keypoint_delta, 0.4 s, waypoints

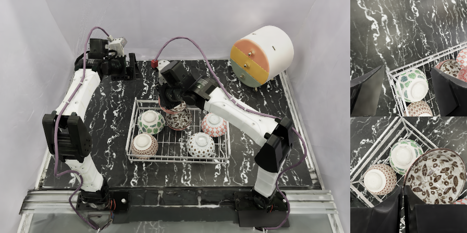R -57 711 497, -53 69 49, 76 14 63, 3. L -182 733 646, 50 63 59, 86 -40 -30, 72. Camera 960, -1 85 52, 100 2 0

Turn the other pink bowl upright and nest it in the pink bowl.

R478527498573542505567529500 L503523526457552499454496507
